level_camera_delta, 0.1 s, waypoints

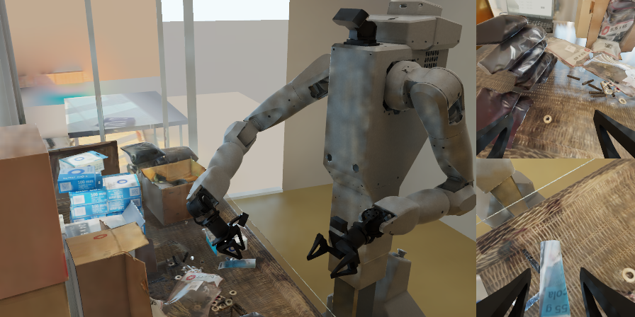R 7 786 1249, 65 76 -10, -21 5 -98, 54. L 229 682 1014, -79 36 -50, -54 -3 84, 89. Base. Head -24 52. Camera 867, 0 34 94, 100 0 0

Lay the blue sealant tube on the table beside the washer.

R485446500496517502522 L500499500500500500500 B500500500
